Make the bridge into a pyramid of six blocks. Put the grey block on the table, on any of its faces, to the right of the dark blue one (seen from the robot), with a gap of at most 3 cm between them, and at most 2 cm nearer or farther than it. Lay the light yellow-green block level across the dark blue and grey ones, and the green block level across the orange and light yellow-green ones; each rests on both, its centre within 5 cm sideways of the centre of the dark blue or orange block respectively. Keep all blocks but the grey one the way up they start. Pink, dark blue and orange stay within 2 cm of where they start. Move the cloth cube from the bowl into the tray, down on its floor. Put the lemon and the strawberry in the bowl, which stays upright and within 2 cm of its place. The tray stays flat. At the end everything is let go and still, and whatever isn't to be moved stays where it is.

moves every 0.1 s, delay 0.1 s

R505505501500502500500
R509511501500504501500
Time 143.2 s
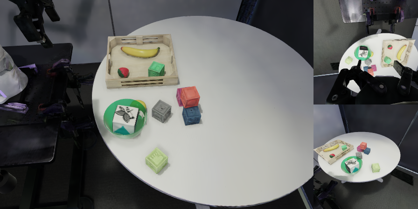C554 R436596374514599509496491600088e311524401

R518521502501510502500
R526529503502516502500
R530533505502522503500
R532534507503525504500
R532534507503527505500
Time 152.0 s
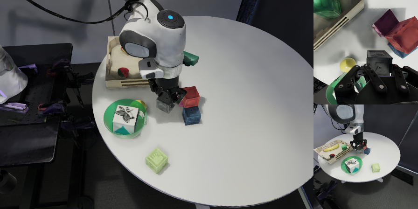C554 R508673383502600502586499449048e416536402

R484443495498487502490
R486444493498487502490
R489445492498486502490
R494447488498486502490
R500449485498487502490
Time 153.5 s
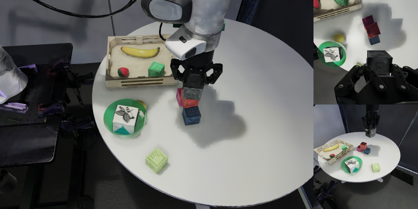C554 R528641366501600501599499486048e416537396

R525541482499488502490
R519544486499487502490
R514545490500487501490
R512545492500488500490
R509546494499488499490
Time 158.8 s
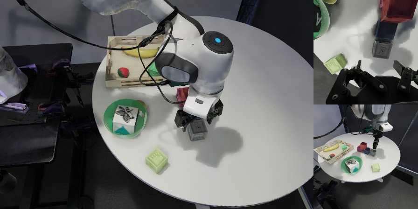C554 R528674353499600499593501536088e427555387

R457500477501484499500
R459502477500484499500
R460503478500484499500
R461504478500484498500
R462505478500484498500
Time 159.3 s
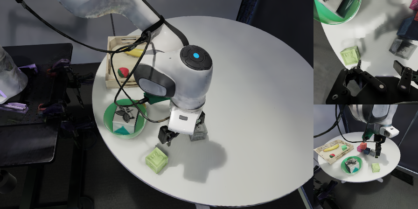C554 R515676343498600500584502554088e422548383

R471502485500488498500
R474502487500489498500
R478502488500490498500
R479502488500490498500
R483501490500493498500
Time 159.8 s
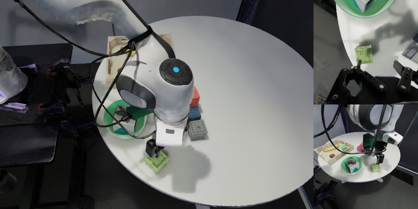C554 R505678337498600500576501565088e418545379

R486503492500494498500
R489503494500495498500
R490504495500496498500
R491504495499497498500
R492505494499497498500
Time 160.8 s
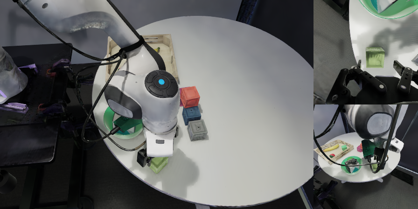C554 R499682333498600500571501571088e417544376

R499500497
R499500498
R498500498
R498500498
hold
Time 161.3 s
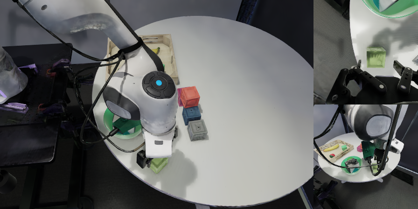C554 R499683332500600500570500571088e417544376

R500498500
R500498501
R500498501
hold
hold
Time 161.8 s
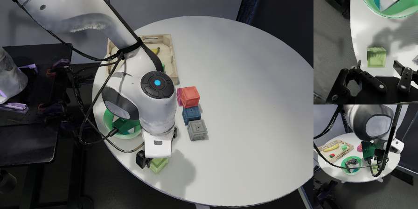C554 R499682332500600500570500571088e416544376

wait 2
R499507501
R499513501501499501500
R500521501
R502528500
R504528499
R505527498
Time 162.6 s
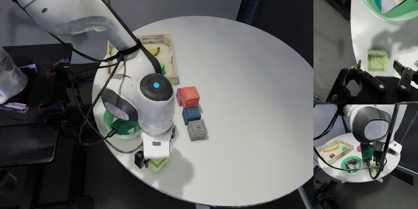C554 R497686333499600500570501572088e417545376

R507520497500500499494
R508514496500500499493
R509509496500500499489
R509508496500500499493
R509508496500500499490
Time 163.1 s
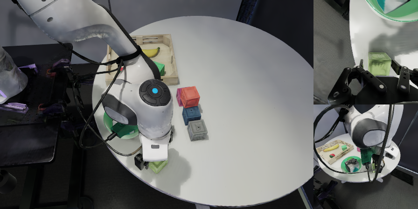C554 R497690334499600500569501572075e418548375

R509508496500500499494
R507508497500500499490
R506507497500500500493
R503505499500500500460
R502502500500500500460
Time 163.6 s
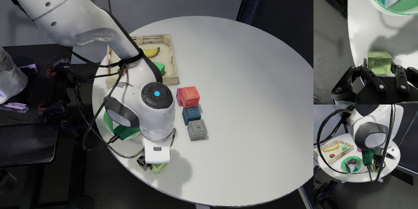C554 R499692333500600500569500572059e419549375

R500500500500500500460
R499499501500500500460
R499499501500500500460
R499499501500500500460
R499499501500500500460
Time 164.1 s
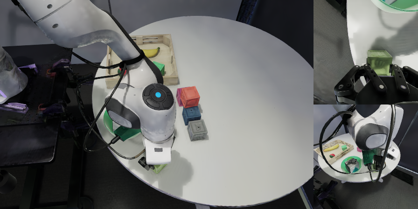C554 R499692332500600500569500572048e420550374

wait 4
R499492501
R499485501
R504474507500504500490
R509464513501507500490
R514460522501512501490
R518461530501515502490
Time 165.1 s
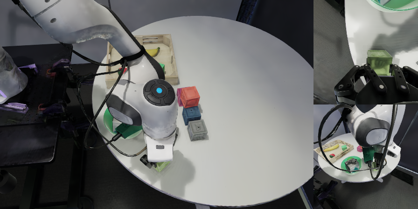C554 R502686334502600500572499570048e419548376

R521466534500517502490
R522471534500518502490
R522475532500519503490
R523477530500519503490
R524479529499519503490
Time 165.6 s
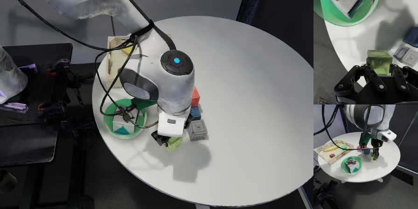C554 R513676348502600501584498555048e420545384

R525480529499519503490
R526482530499519502490
R527484530499519502490
R528488529499519502490
R529492528499519503490
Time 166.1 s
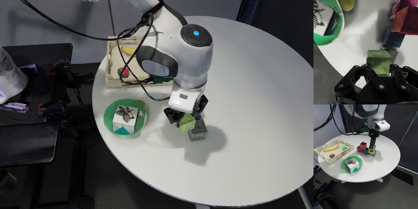C554 R523669361502600501593498537048e422546390

R521497518499515503490
R520503516499513503490
R519507513499513503490
R518509513499512502490
R513507509499509502490
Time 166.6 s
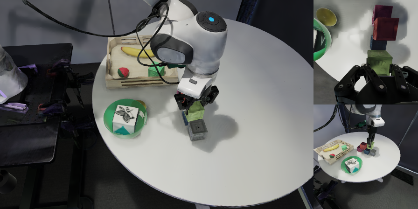C554 R531669369502600501597498523048e425550394

R508510504499507502490
R504512500499505502490
R502512497499504502490
R501512497498504502490
R502511498498504502490
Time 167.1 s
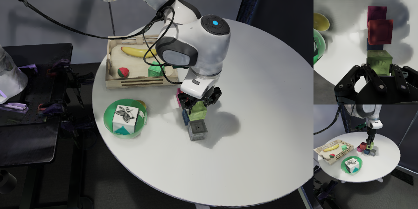C554 R532673371501600501598499520048e428554395

R502510498498504501490
R503509499498504501490
R503509498498504501490
R504506498498503500490
R504504498498503500490
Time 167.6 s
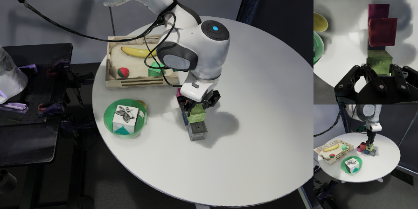C554 R532677371500600501598500520048e429556395

R503502498499503500490
R503500498499503500490
R503500498499503500490
R503500497498503500490
R502500498498503501490
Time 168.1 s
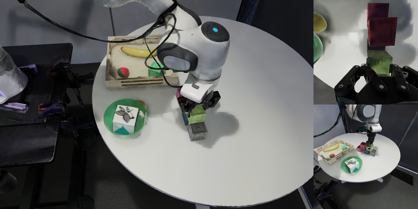C554 R533677370500600501598500519048e429556395

hold
hold
hold
R498500499
R498499499
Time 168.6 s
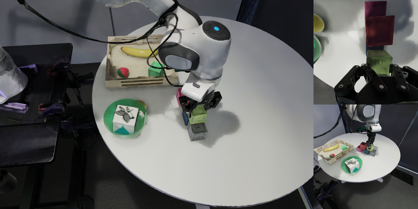C554 R534678370500600499599500517048e430557396

R498499500
hold
hold
hold
R500499500501499500540
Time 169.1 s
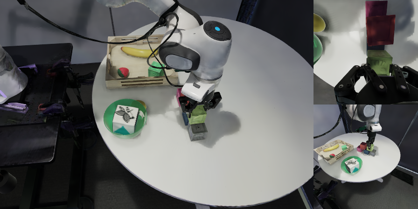C554 R533677370499600500599501517048e430557396

R500499500501499500540
R500499500501499499540
R500499500501499499532
R500499500501499499523
R500498500500499499514
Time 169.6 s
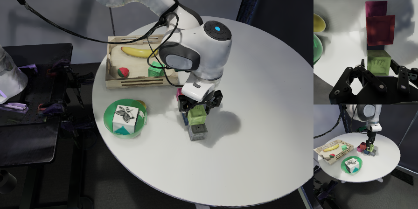C554 R533677370499600500599501517082e430557396

R501491500500499499506
R502484500
R501471502500500500500
R497460504500501500500
R489460515500504501500
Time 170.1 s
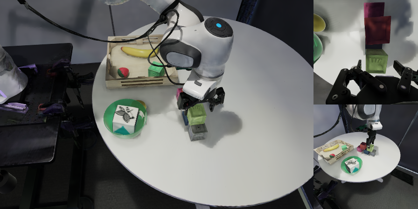C554 R535672370500600500599500517088e428555397

R481464525500508501500
R472476536500511501500
R465486542500512502500
R463494543499513502500
R464499541498513500500
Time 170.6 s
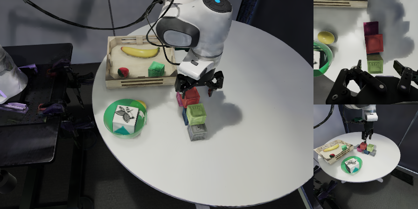C554 R530664382499600502600501507088e424547401

R465502539498513500500
R465503538498513499500
R466503538498514499500
R467503537498514499500
R468502537499514499500
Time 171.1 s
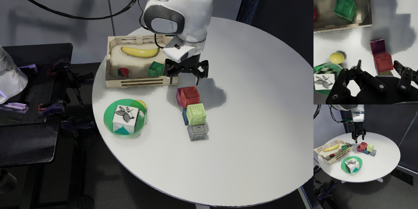C554 R521666398499600501600502493088e419540408

R468502537499514499500
R469502537499513499500
R469502537499513498500
R470503537499513498500
R470504537498514498500
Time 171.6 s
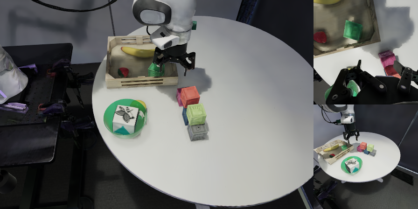C554 R512669414498600501598502479088e415537415

R470505536498514499500
R471506536499514499500
R479503524499510498500
R481504520499509498500
R483504517499509498500
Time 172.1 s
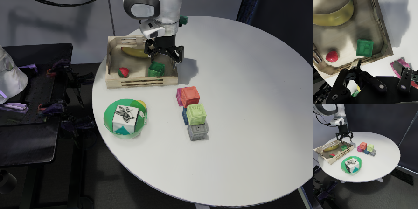C554 R504673427498600501594502467088e412535421

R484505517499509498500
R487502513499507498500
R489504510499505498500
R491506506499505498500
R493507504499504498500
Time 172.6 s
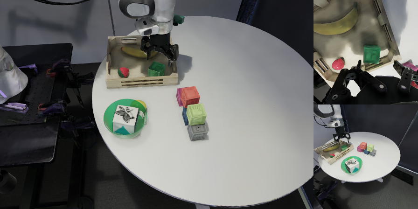C554 R500676432498600501592502461088e412535423

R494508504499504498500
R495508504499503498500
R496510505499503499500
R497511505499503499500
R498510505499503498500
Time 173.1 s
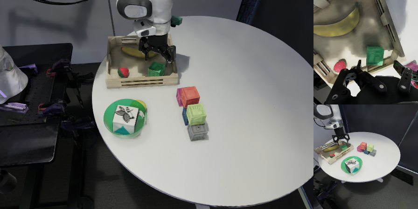C554 R498678433498600501591502459088e412535424

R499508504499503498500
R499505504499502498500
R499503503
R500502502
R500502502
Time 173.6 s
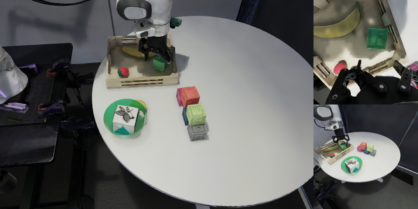C554 R498680434498600501591502459088e412536425

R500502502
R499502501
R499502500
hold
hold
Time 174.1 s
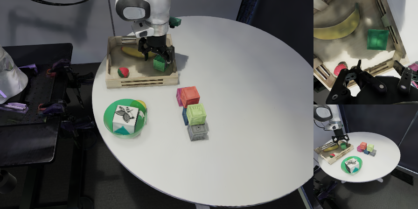C554 R498680435500600500591500457088e412536425

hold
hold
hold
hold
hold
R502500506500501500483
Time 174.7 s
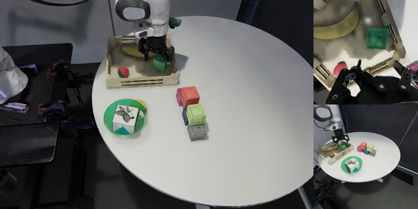C554 R498680434500600500590500457088e412536426

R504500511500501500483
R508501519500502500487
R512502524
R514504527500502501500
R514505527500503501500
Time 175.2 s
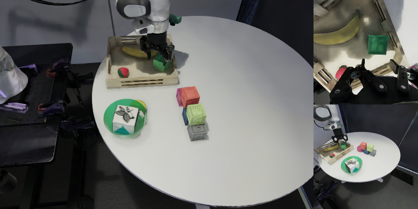C554 R500680440501600500590499456071e412537428

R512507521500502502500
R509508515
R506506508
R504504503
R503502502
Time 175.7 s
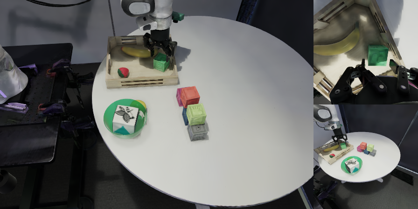C554 R502682446502600500589498455071e414540431

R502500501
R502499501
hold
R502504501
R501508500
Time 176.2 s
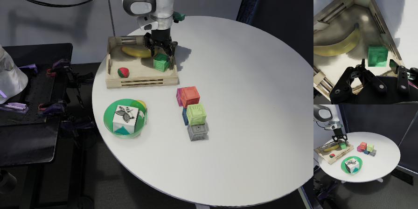C554 R503682446500600500589500454071e414541431

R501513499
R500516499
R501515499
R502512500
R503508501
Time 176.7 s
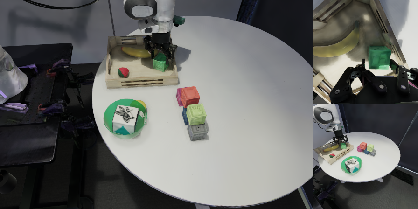C554 R502687446498600499589501454071e416544432

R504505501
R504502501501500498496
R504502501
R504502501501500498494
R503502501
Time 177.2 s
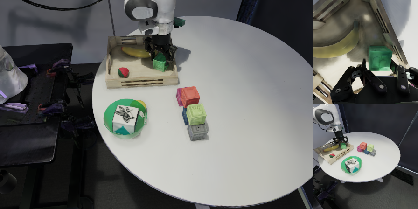C554 R502688446499600499589501454066e416545432

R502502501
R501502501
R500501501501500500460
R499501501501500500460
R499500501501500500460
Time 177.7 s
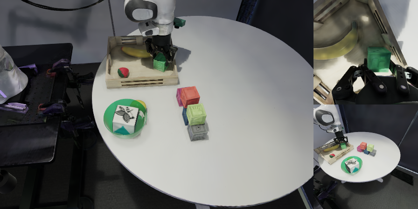C554 R503688446500600500588500453051e417545432

R499500500500499500460
R499500500500499500460
R499500500500499500460
R499500500500499500460
hold
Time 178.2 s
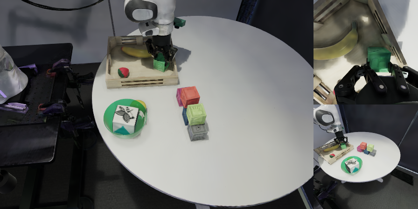C554 R503688446500600500588500453048e416544431

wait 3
R498494498
R497487495
R495474492
R493462488
R491450487500497501490
R488444486500495502490
R489444481499493502490
R492447475498492502490
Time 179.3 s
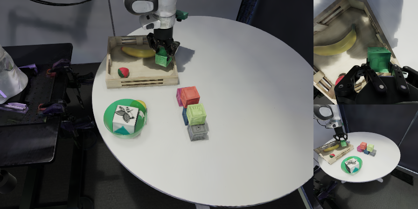C554 R505675444502600502589499454048e413539428

R495452467498491502490
R498456463497490502490
R500460461497490502490
R501461461497490502490
R503462462497490502490
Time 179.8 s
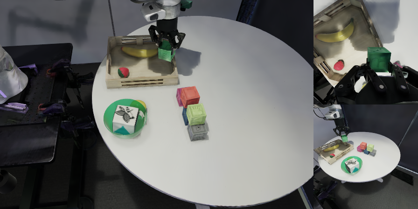C554 R509661434502600502593499462048e408532423

R505462462497490503490
R506463462497490503490
R507463462498490502490
R508464462497490502490
R508464461497490502490
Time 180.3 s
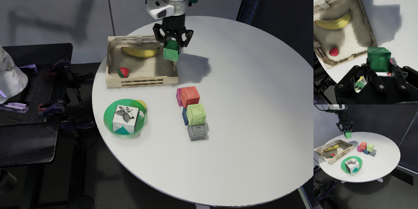C554 R514650421502600503596499471048e407529417

R508464462497490502490
R508464462497490502490
R508464462497490503490
R508464461497490503490
R508464461497491503490
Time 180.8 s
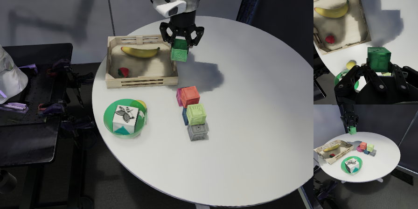C554 R519639409502600503598499481048e407528413

R508465461497491502490
R509466461496491502490
R509467461496490503490
R510469460496490503490
R512472459496491503490
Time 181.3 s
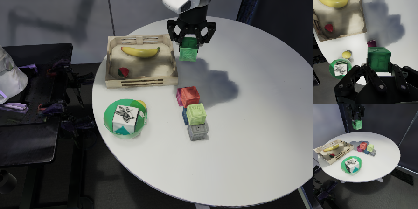C554 R524626397502600503600498490048e408529408

R515481456496491503490
R516489454496491503490
R516506458496491503490
R514521463497491503490
R510534474497491503490
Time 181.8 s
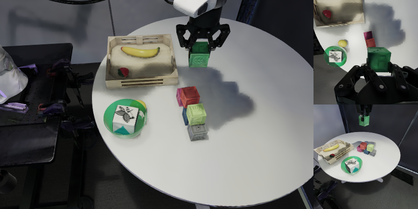C554 R530623382503600502600498500048e412532404

R508542484498491503490
R507544492499491502490
R506544497499491501490
R504543499499492500490
R503543499499492500490
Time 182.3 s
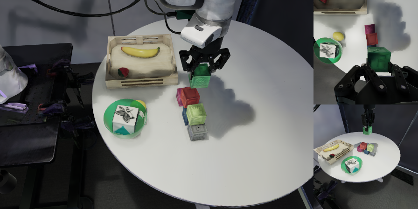C554 R532640378500600500600500509048e419539403

R500541499500493500490
R498536499500494500490
R498530499500495500490
R497518499500496500490
R498513500
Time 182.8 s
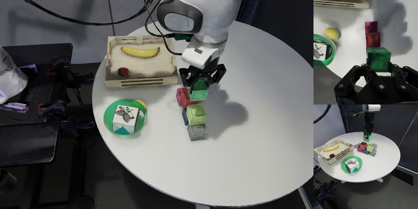C554 R532655377500600500599500515048e423545403

R497510500
R497510500
R497511500
R497511500
R497510500
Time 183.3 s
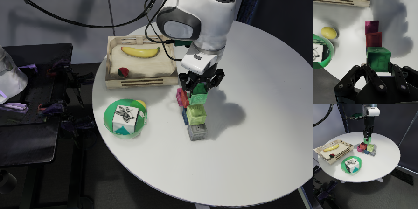C554 R532659377500600500599500516048e424546403

R497509500
R497508500
R497505500
R497503500
R497501500
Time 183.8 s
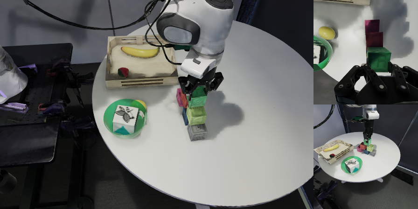C554 R532662377500600500599500516048e425548403

R497500500
R497499500
R497499500
R498498500
R498498500
